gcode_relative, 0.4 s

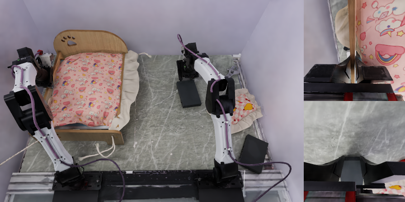R 547 -211 32, 45 4 -89, 13 -99 2, 54. L 441 485 104, 45 -2 -90, -2 -100 1, 12. Camera -173 19 969, 52 -3 -86, -2 -100 3

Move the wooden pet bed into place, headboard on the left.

T1 G91 G1 X-52.9 Y-8.1 Z0.2 A0.2 B0.1 C0.5 S53.6
T2 G91 G1 X-1.1 Y-17.2 Z1.1 A0.0 B0.0 C0.0 S0.0
